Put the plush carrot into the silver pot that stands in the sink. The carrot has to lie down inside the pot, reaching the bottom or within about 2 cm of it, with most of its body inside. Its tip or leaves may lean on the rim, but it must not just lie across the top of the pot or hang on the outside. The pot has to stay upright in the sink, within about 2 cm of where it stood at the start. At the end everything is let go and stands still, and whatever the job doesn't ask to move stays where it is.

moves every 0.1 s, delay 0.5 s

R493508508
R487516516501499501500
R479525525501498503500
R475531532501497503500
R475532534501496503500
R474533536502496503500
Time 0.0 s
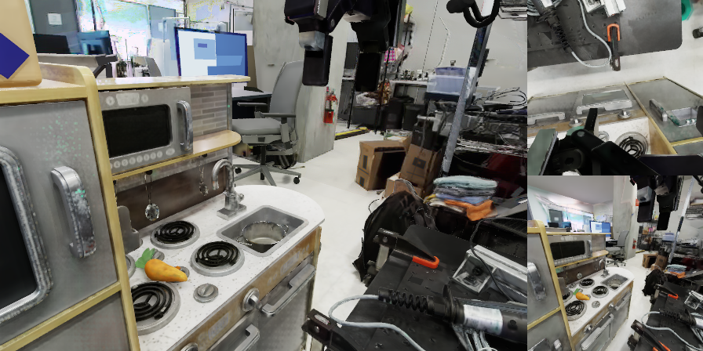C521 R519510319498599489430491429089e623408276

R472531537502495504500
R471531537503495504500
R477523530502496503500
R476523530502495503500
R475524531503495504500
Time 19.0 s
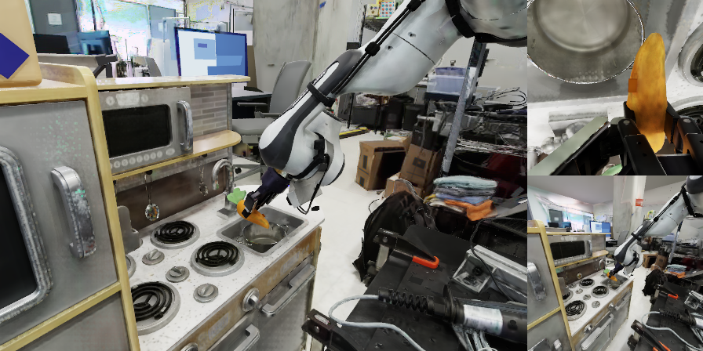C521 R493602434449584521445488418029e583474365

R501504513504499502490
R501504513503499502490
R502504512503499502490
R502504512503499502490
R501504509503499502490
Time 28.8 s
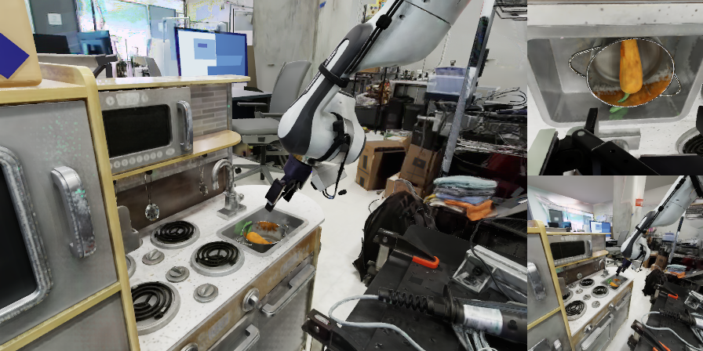C521 R512597435465592519441495419088e581460360

done
